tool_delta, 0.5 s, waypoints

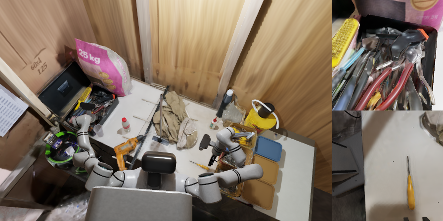R 299 1239 365, -6 99 -16, 44 17 88, 27. L -462 1281 710, 1 82 57, 99 7 -11, 37. Camera 1373, 2 86 51, 100 -2 0

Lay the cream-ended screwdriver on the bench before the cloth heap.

R500500500500500500501 L500501501500500500483
